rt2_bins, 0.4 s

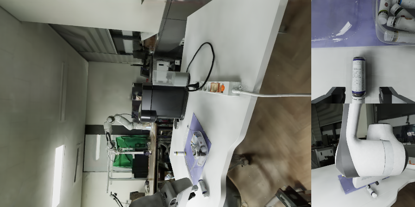R 434 128 62, 28 -3 -96, -6 -100 2, 40. Camera 44 -495 315, 88 46 -11, -8 -9 -99

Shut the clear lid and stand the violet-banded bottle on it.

0 128 128 114 128 126 129 119
